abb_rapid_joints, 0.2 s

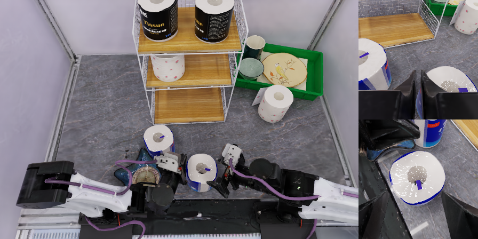R joints 71 35 24 -13 9 4, 104 -63 156, 43 81 -39, 88 -47 0, 81. L joints -91 71 18 43 -70 -16, 153 39 157, 93 -35 -7, -34 -93 14, 4. Camera -155 24 956, 49 3 -87, 0 -100 -3
T_ROB_R: MoveAbsJ [71.4,34.7,24.0,-13.0,9.5,4.1], vmax, fine, tool0;
T_ROB_R: g_MoveTo 81.5;
T_ROB_L: MoveAbsJ [-90.8,70.5,18.3,43.0,-69.6,-16.2], vmax, fine, tool0;
T_ROB_L: g_MoveTo 4.0;

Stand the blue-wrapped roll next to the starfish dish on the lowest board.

T_ROB_R: MoveAbsJ [60.5,44.7,29.2,-6.5,-1.8,-0.7], vmax, fine, tool0;
T_ROB_R: g_MoveTo 62.3;
T_ROB_L: MoveAbsJ [-89.3,60.9,25.3,9.9,-70.4,-24.9], vmax, fine, tool0;
T_ROB_L: g_MoveTo 20.4;
